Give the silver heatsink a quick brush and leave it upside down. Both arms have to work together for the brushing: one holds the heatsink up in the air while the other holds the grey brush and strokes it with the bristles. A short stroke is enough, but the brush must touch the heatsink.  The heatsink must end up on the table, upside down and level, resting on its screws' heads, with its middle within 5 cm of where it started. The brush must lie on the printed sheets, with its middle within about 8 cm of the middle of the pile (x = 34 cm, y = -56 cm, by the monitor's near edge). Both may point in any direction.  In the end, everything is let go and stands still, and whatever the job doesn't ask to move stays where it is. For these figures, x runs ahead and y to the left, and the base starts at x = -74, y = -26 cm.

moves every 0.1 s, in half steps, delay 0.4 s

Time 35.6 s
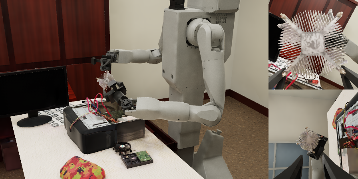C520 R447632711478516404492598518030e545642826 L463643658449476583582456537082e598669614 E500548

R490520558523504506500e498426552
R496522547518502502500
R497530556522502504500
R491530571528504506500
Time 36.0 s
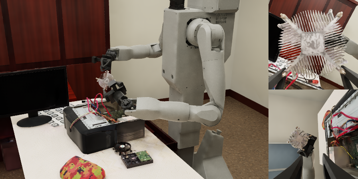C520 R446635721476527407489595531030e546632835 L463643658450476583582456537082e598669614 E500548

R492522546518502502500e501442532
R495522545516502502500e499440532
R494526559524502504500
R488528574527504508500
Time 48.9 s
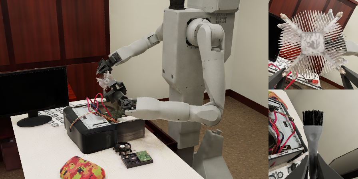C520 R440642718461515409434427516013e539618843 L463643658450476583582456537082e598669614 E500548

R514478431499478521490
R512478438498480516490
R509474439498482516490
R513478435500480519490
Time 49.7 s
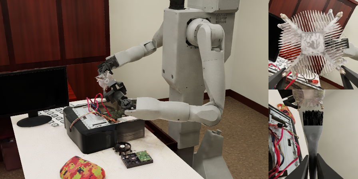C520 R446640696482511402448414500013e530632830 L463643658450476583582456537082e598669614 E500548

R509486469501496504490
R507488481
R505488485
R505490485
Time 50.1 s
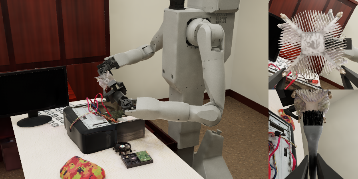C520 R448639687487510401453412498013e527637824 L463643658450476583582456537082e598669614 E500548

R509492482
R509490482
R508490484
R508490484
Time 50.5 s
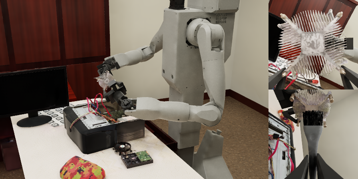C520 R449638684488510401454411497013e526639821 L463643658450476583582456537082e598669614 E500548

R506490489
R505492493
R503492499
R503494499
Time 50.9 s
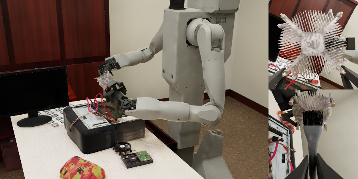C520 R450638681488510401454411497013e525641820 L463643658450476583582456537082e598669614 E500548

R503494499
R503494499
R503494499
R501494498
R501496498
hold
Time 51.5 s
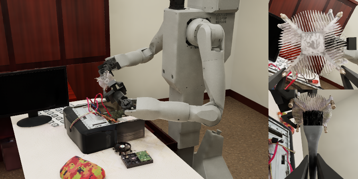C520 R451637680488510401454411497013e525641819 L463643658450476583582456537082e598669614 E500548

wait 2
R501496485
R503494469
R504492459
R504492459496500501490
R498494465
R495498466
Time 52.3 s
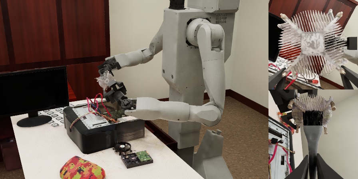C520 R451637677488510401454411496013e525643817 L463643658450476583582456537082e598669614 E500548

R488502474
R481506482
R474510489
R474512489
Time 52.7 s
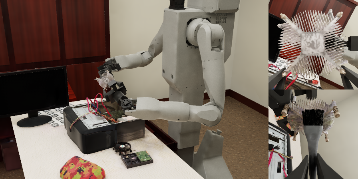C520 R451637670488509401454411498013e523647811 L463643658450475583582456537082e598669614 E500548

R478510490
R482508491
R486508493
R491506495
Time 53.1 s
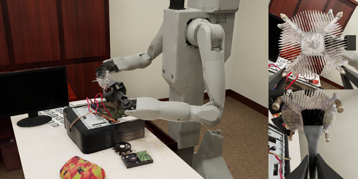C520 R447638667488508401454411498013e521649807 L463643658449476583582456537082e598669614 E500548

R493504495
R491506495
R487508493
R487506493
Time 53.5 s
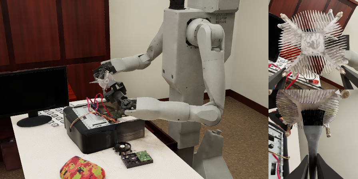C520 R444640666488508401454411498013e519650804 L463643658449476583582456537082e598669614 E500548

R493504495
hold
hold
hold
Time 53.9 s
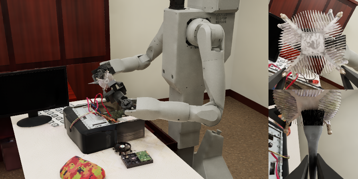C520 R442641665488508401454411498013e519650802 L463643658449476583582456537082e598669614 E500548

R493498525 L510496472
R484496550 L518494443497500497490
R483500547 L513494445
R479502558503508492490 L508500448489496496490
R482504568501514485490 L505502455484498492490
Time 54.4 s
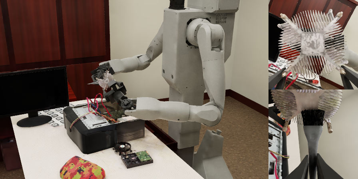C520 R442641665489508401455411498013e518649803 L464643658450475583582456536082e599668613 E500548

R489510560500512487490 L506502460484498492490
R492514565502518484490 L502502448481496493490
R490510571501524479490 L503502444477494492490
R500508549499516485490 L502498458483496494490
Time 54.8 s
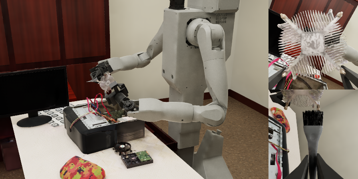C520 R438640676485508401450413500013e520646809 L466644648449483584580455539082e602666606 E500548

R498518552502516484490 L504496455485498495490
R492510565499524478490 L501502449482496491490
R499506551500518483490 L502500460485496495490
R497514554504518484490 L502498454482496496490
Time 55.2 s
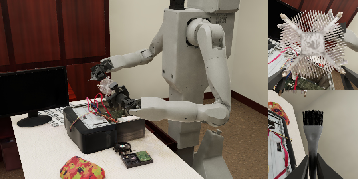C520 R436642688474511404442419506013e526642818 L468646638446498584576456548082e604662598 E500548

R492510563501522479490 L503500450479498493490
R500508547499516485490 L502498460483498494490
R498516552502518484490 L501496451483496494490
R493512566499524478490 L502500448479496493490
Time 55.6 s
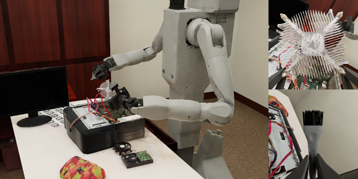C520 R434644698462515409434427515013e532638826 L468648631445509583573457553082e605657591 E500548

R499508549499516485490 L502500460485496495490
R501516551502516484490 L500498453483496494490
R495512562502522477490 L501500449480496491490
R497508550502518484490e531490515 L500500458483498494490
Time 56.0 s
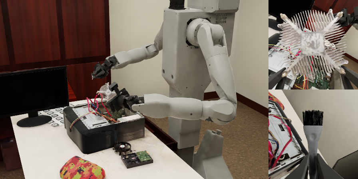C520 R432644709451519415428436527013e537634831 L470650622445524580570460559082e606652585 E500548

R499514549502516484490e532494512 L501496449482496496490
R497512561499522480490 L503500446481496493490e504450453
R502512548500516483490 L502500458486496493490e504454459
R500516547500518483490 L500494447483496494490
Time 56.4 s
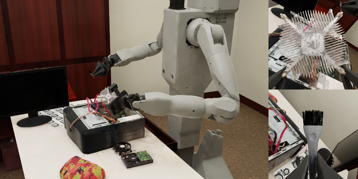C520 R430646721443526422425444536013e543631836 L471652614446537575566463565082e607647578 E500548

R496512558497524478490 L498496440479496493490
R496506547499518485490 L499498457483496494490
R493518544500518483490 L501496451483496494490
R485524552500524477490 L502502441479496493490e500446460
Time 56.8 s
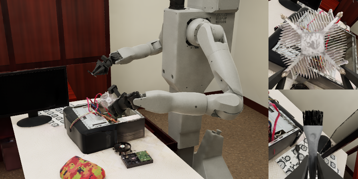C520 R430649730438533429424453545013e549629838 L472654606446547570563467570082e608640571 E500548

R473526558499528474490 L503508433474496490490e499438455
R463530555498528476490 L499504425472494490490
R454538545498530476490 L493510431473494492490
R447538534499528478490 L492524446476496491490
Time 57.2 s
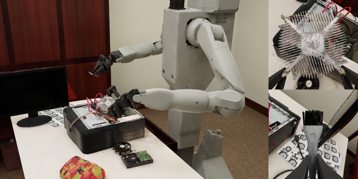C520 R428651741432542439426464557013e552631837 L473656599450559563561472575082e608633566 E500548

R464522517498516487490 L494520468486496493490
R457518512498516489490 L489522477487496495490e487480489
R449532511499520485490 L486532474482496496490e483482489
R447532511499520485490 L487530472484498496490
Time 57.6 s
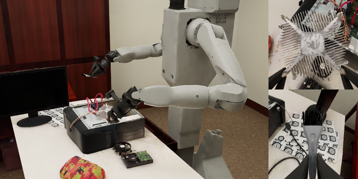C520 R420660750430554453434477572013e550635834 L473662586453574549556482581082e607626560 E500548

R448528502498518487490 L484528475486496497490
R443534499498518487490 L481534482488496498490
R437536498497520486490e441516457 L481542493489498496490
R460518498497512490490e459496485 L487524500494500498490
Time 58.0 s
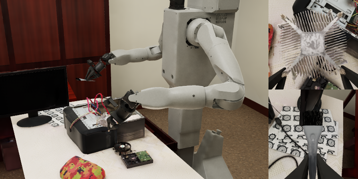C520 R412668753431561462441483579013e543641827 L473671584458581541555486582082e604624559 E500548

R460516500499510491490 L484522496494498500490e485496499
R447524506502516490490 L482528491491496501490e481498500
R435536502500520487490 L481536487488496498490
R464526487497510490490e459496479 L484518490492498499490
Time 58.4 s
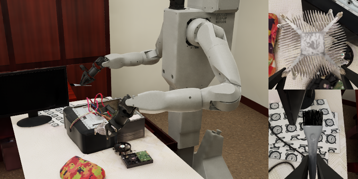C520 R403677750434567468449490586013e535646818 L471680582461585535553490584082e601626560 E500548

R464526489497510490490e455488484 L484520496494500500490
R449526507502516490490 L482528496494498500490
R430532517502522488490 L482540491490498498490
R460514492496510492490e456492474 L488524498
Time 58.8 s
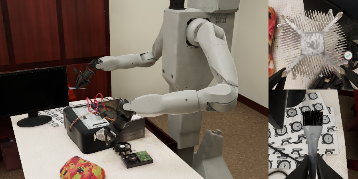C520 R394684750436573474457494590013e526648811 L470688581462588529552495585082e598627561 E500548

R468524484496508492490e458484481 L490520498
R458536498502510490490 L486524497497498501490e487498502
R450534514503514492490 L489528494e485496501
R455530490499508496490 L491526495
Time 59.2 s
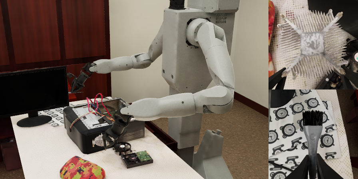C520 R385690750440577480466497594013e517648804 L468696581464590525552497585082e595630563 E500548

R463538484499506496490e458486468 L488520491497498503490
R476532489499504496490e467482486 L489514494
R478518496 L494516498
R475514504 L494518498
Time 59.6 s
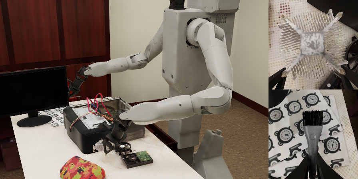C520 R378698750443581485472498596013e510647798 L468702581465590524552498586082e593631564 E500548

R478520503 L495518496
R487512495 L497512497
R495512490e485486499 L498508495
R494512494e484482503 L496508494e495490496
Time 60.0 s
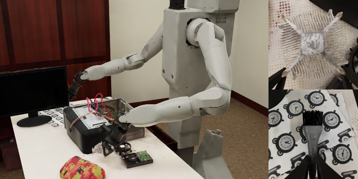C520 R374706748444582485473499596013e505646794 L467706581464590523551499586082e592632565 E500548

R491508501 L495508496e493490495
R484500513 L491500495
R487502508 L490496488
R490508503 L491498490
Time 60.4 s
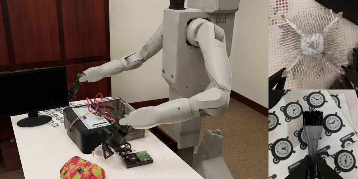C520 R374711743446582483471500596013e502645792 L467710581464590522551499586082e592633566 E500548

R493506502 L493500491
R498504495e490488503 L493498495
Re492488505 L492496497
R496492505 L492496497
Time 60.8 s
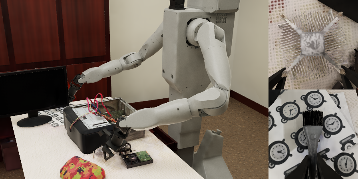C520 R370711746444582486473499596013e501644791 L468712581464591523551499586082e591633566 E500548

R493490514 L495494496
R495492513 L495494496
R497494509 L494494494
R497496508 L495494496
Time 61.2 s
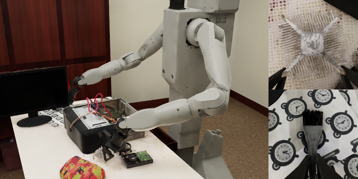C520 R372714742445582484471500596013e500643790 L467712581464591523551498586082e591633566 E500548

R499496504 L497494497
L497494497
L499496497
hold
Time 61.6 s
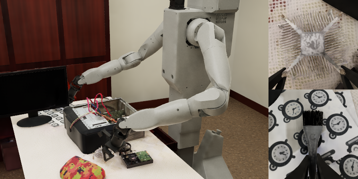C520 R371713744445582484472499596013e499643791 L467712581464590523551499586082e591633566 E500548

hold
R500504500500502500490 L498504499
R500510500500504500490 L500510500
R500510500 L499508502
R504510495 L501510503
R503512491 L503512503
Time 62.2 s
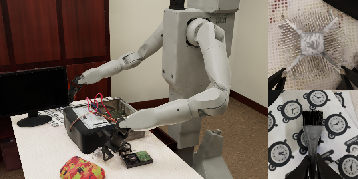C520 R371713744445582485473499596013e499643791 L467712581463590522551499586082e591633566 E500548

R503512492 L502512505
R505510493e495492502 L502512505
R503506492e494490504 L502512505
R500504494 L505512504
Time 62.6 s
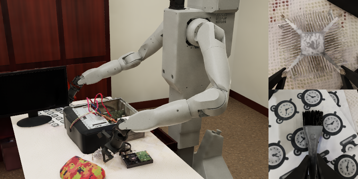C520 R370714746444582487475498597013e499643790 L466714580463590522551500586082e590634567 E500548

L505508504e497492497
L505506504e499492496
L504502501
L506502500
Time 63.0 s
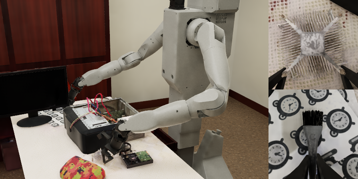C520 R371717744445582486474499597013e499643790 L466715580463590522551500586082e590634567 E500548

L506504500
L504502499
L504502499
L504502499
